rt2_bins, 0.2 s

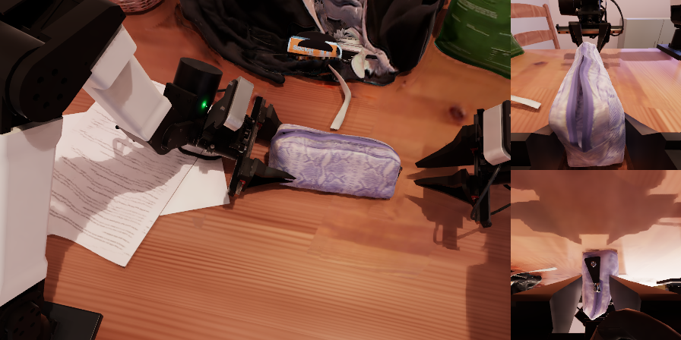R 323 -153 47, 1 81 -58, -100 1 1, 28. L 314 29 30, -2 -97 -26, -100 2 0, 55. Camera -47 12 625, 49 11 -87, 21 -98 0

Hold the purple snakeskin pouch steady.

0 128 134 126 128 128 128 176 128 128 128 128 128 128 214
